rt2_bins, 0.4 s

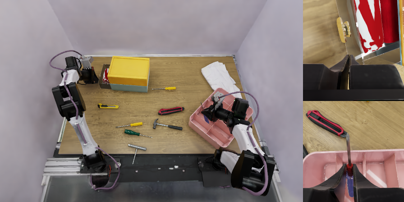R 263 -251 101, 64 65 -41, 70 -71 -3, 12. L 512 372 50, 55 -48 -68, -28 -88 40, 0. Camera -165 43 961, 50 -1 -87, -1 -100 0

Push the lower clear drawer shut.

0 126 127 128 128 128 128 174 124 99 127 128 129 127 255
